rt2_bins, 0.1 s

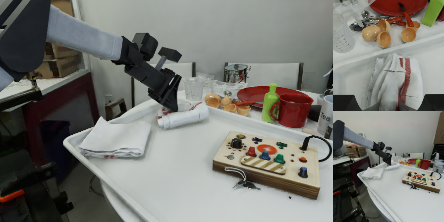R 626 128 54, 74 -20 -64, -26 -96 -1, 32. Camera 191 -365 324, 59 71 -39, 75 -66 -5

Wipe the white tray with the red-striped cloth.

0 129 127 131 128 127 131 255
